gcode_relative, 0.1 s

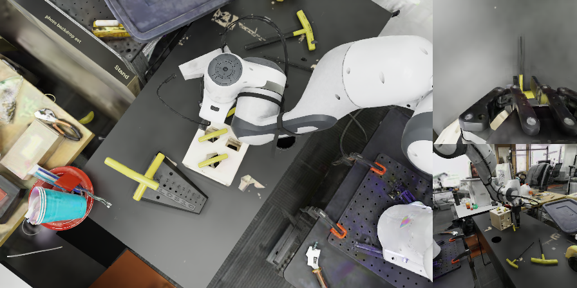R 619 -21 39, 5 -3 -100, -52 -85 0, 25. Camera 476 209 1111, 8 -11 -99, -83 -56 0

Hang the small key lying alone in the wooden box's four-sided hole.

G91 G1 X-0.5 Y0.1 Z-3.3 A0.0 B0.0 C0.0 S24.4
